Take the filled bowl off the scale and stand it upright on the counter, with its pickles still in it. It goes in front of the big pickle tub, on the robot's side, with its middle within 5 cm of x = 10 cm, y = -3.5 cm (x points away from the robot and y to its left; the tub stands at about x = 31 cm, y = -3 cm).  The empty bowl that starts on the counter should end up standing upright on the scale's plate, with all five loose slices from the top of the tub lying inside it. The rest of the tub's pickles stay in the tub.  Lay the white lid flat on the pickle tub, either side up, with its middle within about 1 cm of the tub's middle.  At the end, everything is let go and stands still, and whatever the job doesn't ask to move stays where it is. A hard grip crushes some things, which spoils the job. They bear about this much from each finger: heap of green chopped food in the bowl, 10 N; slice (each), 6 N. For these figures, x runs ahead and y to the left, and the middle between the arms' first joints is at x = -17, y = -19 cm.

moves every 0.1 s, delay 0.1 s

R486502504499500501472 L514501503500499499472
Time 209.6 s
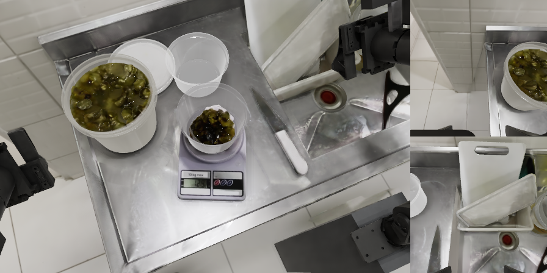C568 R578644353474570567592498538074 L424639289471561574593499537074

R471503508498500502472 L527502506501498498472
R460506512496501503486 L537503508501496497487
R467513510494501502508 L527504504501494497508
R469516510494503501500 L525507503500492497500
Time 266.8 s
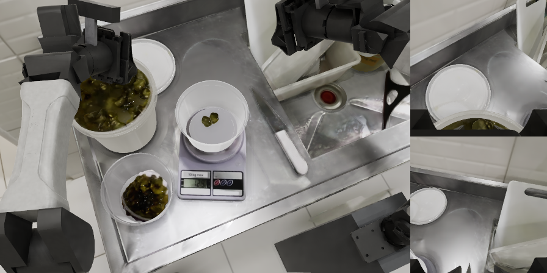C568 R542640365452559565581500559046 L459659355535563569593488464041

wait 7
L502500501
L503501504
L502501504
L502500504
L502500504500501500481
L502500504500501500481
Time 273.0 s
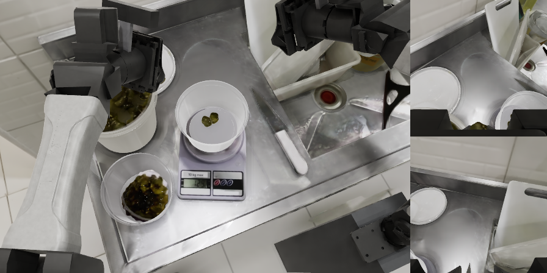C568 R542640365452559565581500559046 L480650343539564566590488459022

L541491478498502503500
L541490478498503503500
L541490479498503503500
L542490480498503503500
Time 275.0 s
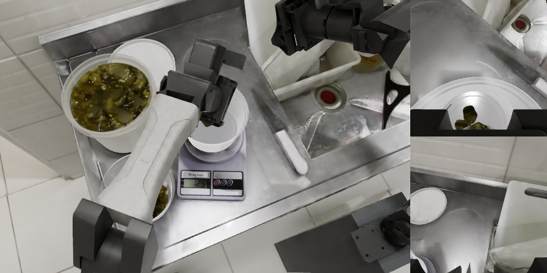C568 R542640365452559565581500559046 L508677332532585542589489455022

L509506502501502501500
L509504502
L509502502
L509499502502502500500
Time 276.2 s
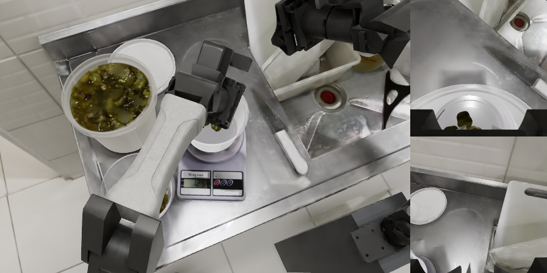C568 R542640365452559565581500559046 L511679332532585542588489454035

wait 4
L498477497504500498500
L496454494507500496500
L493432491511499494500
L491413488514499493500
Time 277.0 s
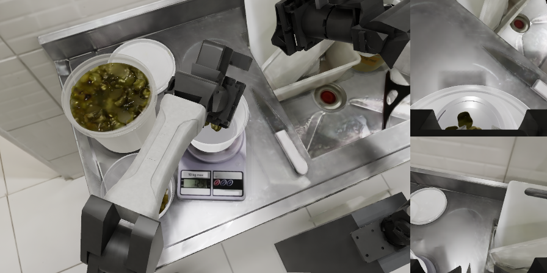C568 R542640365452559565581500559046 L511676332533584543588490454035

L493427489512499494500
L477440494511500495500
L460455499509501496500
L449469502508502497500
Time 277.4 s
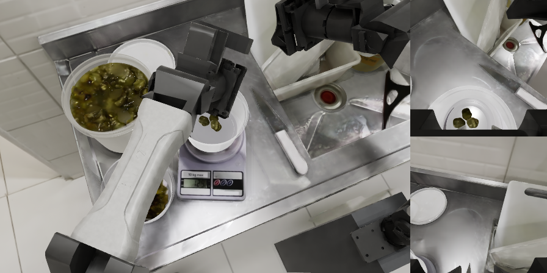C568 R542640365452559565581500559046 L509656332537575555587491452035

L447473504508504497500
L454474502508506497500
L474478497507507497500
L475479497507507498500
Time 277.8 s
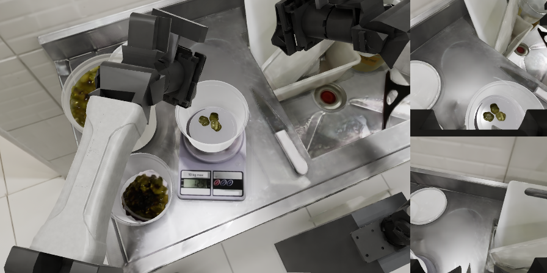C568 R542640365452559565581500559046 L491652337537571559588493453035

L470478498507507498500
L464477500508507498500
L470477499507505498500
L471478499508505498500
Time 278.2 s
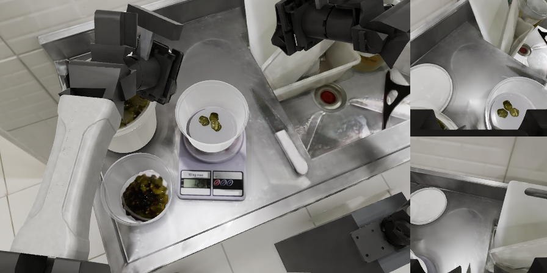C568 R542640365452559565581500559046 L481651339540569561586495450035

L473478499508506498500
L475479499508507498500
L475480499507505498500
L481481498506505498500
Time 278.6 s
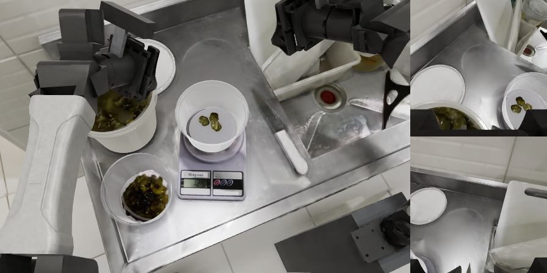C568 R542640365452559565581500559046 L471650341542566562585496447035

L488485498505504499500
L493489498504504499500
L494492498503504499500
L493494498502503499500
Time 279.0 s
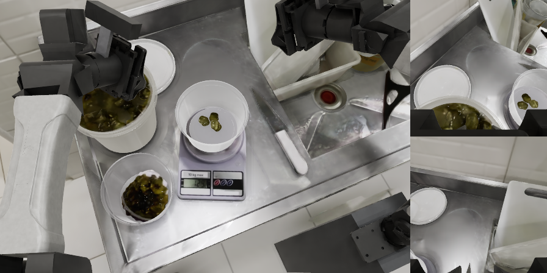C568 R542640365452559565581500559046 L467649342543565563584498445035

L492496499
L492499499501502500500
L492501499
L493502499
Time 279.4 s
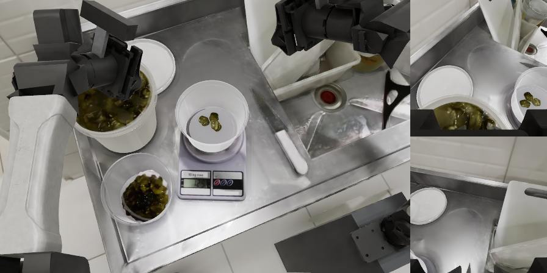C568 R542640365452559565581500559046 L465649342543564563583499444035

L495502499
L496502499
L498502498
L498502498
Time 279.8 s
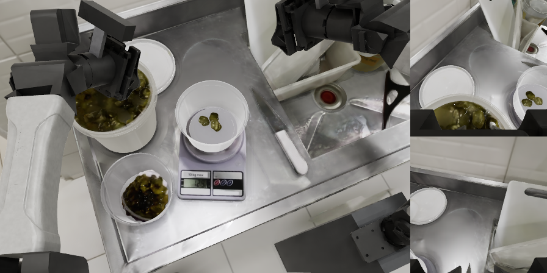C568 R542640365452559565581500559046 L464649342543564564583500444035

L498502498
L498502498
L498502498
L499502499
L500503499
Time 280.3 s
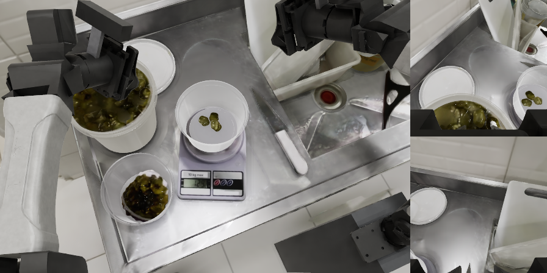C568 R542640365452559565581500559046 L464649342544563564582499443035

L501503499
L500503499
L500503499
L500503499
L500503499
L500502499
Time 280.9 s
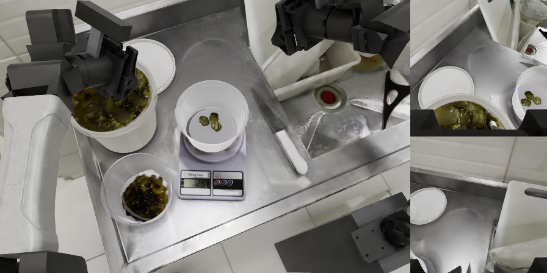C568 R542640365452559565581500559046 L464649342545563563582499443035

hold
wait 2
L503507505
L506512509
L507513509
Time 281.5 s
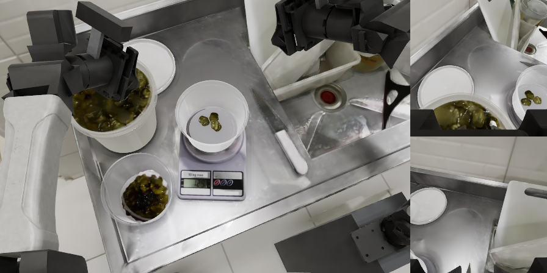C568 R542640365452559565581500559046 L464650343545563563582499443035

L506514506
L506511505
L507509505
L508507503
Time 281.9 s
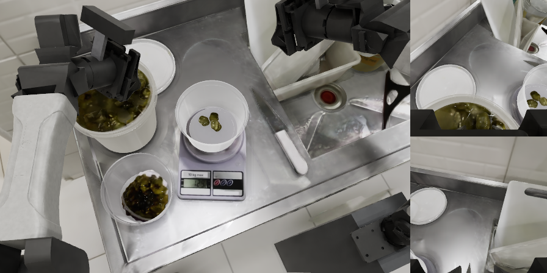C568 R542640365452559565581500559046 L464654345545563563582499443035

L507507502
L507507502
L506508502
L506510502
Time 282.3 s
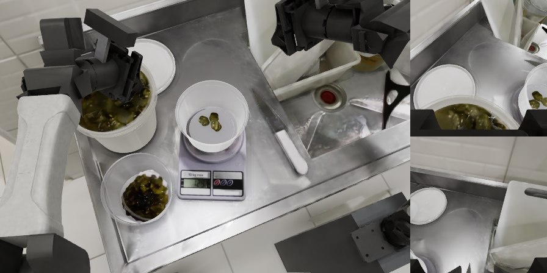C568 R542640365452559565581500559046 L464657345545563563582499443035

L506507501
L506504501
L506502501
L506502501
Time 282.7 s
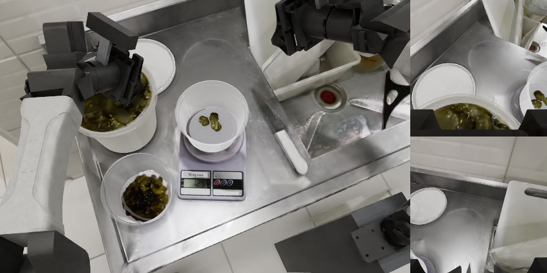C568 R542640365452559565581500559046 L464659346545563563582499443035

L506501501
L506501501
L505501500
L504501500
L503501499
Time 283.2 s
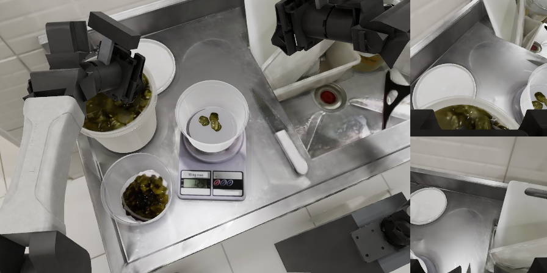C568 R542640365452559565581500559046 L465659346544563564582500443035

L502501499
L502501499
L502501499
hold
L501501499500500500483
L501500499500500500483
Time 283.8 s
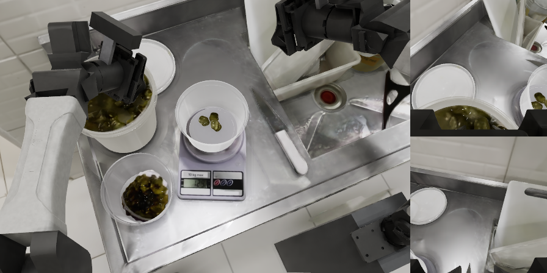C568 R542640365452559565581500559046 L465659346544563564583500444030

L500502498499500500494
L500501497
L500501498
L500501498
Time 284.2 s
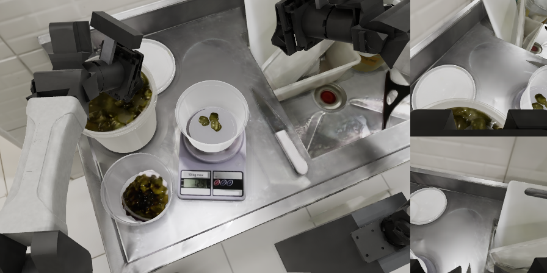C568 R542640365452559565581500559046 L466659347544563564583500444018

L499500498
L498489498
L496477497501500499500
L495466498503500498500
L494458501506500498500
L496450500508500499500
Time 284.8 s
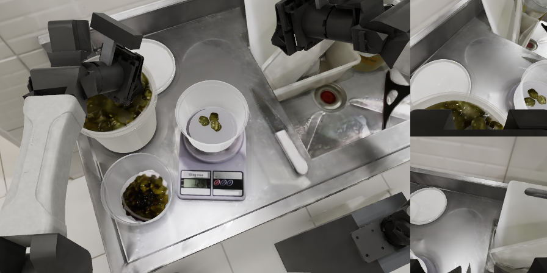C568 R542640365452559565581500559046 L466658342545567559582495443018

L500444498511500499500
L499450500511500499500
L497454502512499500500
L496454504512499500500
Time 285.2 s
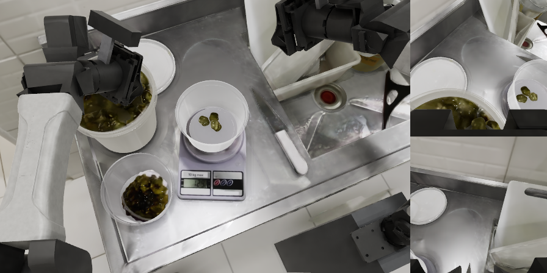C568 R542640365452559565581500559046 L467656340546568558582493443018

L496455505512499500500
L496456505512499500500
L496456506513500500500
L496460505512500500500
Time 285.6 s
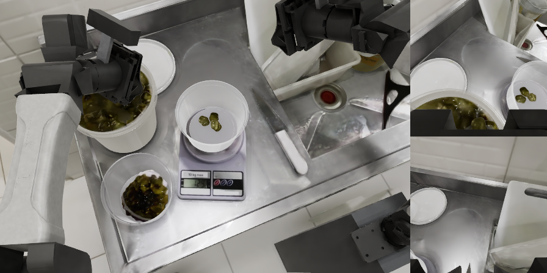C568 R542640365452559565581500559046 L467653340546567559582494444018

L497470504509500500500
L498486504504500500500
L498502503
L498510502
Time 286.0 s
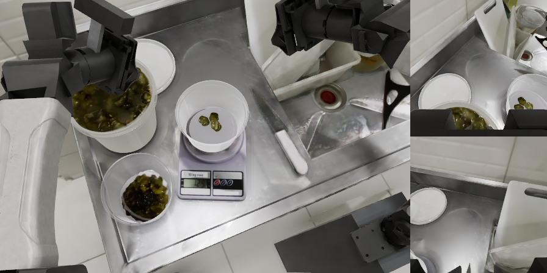C568 R542640365452559565581500559046 L467641341546560566582500443018

L498512501
L498511501
L498511501
L498511501
L499511501
L499511501
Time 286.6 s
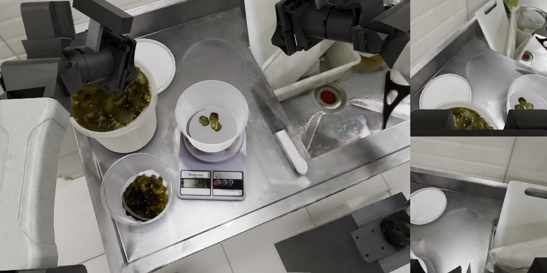C568 R542640365452559565581500559046 L467641342546560566582500443018

L500509501
L500506500
L500503499
hold
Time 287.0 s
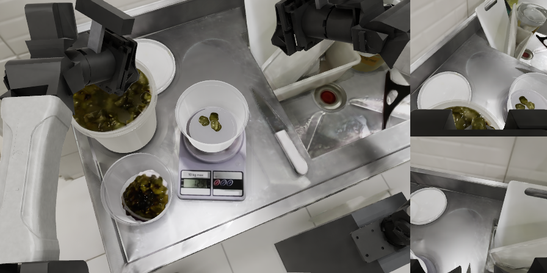C568 R542640365452559565581500559046 L467644342546561565582499443018

hold
L514501495499500502500
L528503491498499503500
L537503487497498505500
L546499485498499506500
L545491485500498506500
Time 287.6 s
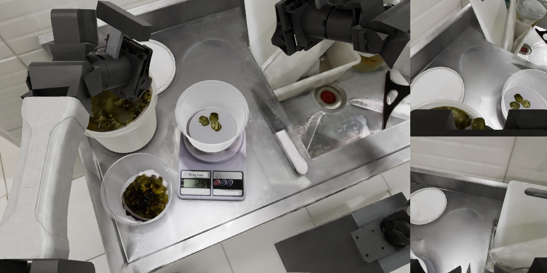C568 R542640365452559565581500559046 L474649340545566561582497443018

L538489485501496507500
L536488484501495507500
L536489484501495507500
L535490483500495507500
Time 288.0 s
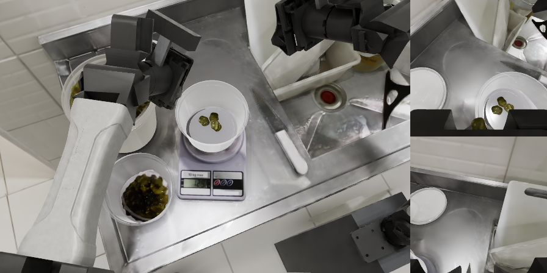C568 R542640365452559565581500559046 L489652336541571557581500442018

L531500486498495508500
L526508492497495508500
L522513498497495508500
L514525504496496508500
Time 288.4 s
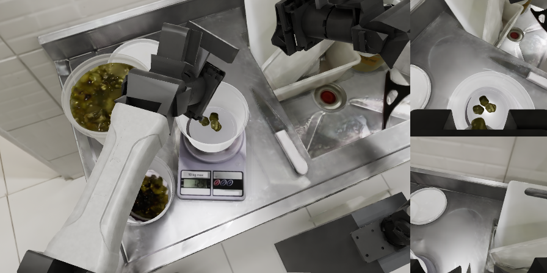C568 R542640365452559565581500559046 L500655330535577553582503442018

L509533506495496507500
L505532508495497507500
L504518507497498505500
L506511506499499504500
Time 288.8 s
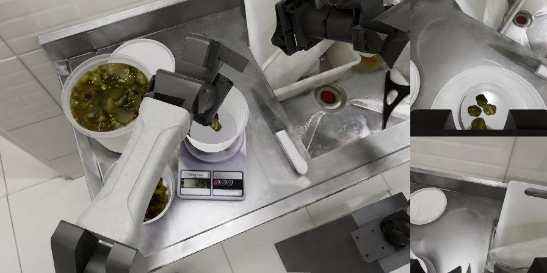C568 R542640365452559565581500559046 L501667330527584547583504444018

L508506507501499503500
L508506507501499502500
L508506505
L507506504500500502500
